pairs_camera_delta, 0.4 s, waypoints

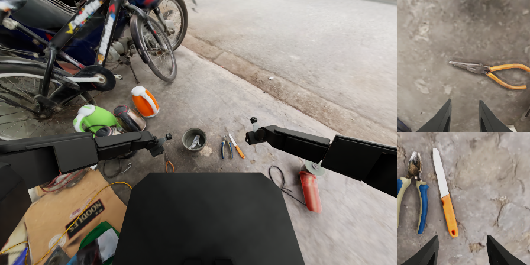R 311 42 664, -3 25 97, 98 -17 8, 50. L -233 113 675, 6 46 88, 58 70 -41, 28. Base. Camera 752, -1 -49 -87

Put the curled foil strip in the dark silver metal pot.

R: position x=+0 y=+0 z=+0 rotation rx=+0.0 ry=+0.1 rz=-0.1 grip=+1 | L: position x=-78 y=+42 z=-7 rotation rx=-0.7 ry=-1.7 rz=-2.4 grip=+3 | base forward=+0 left=+0 turn_left=+0.0
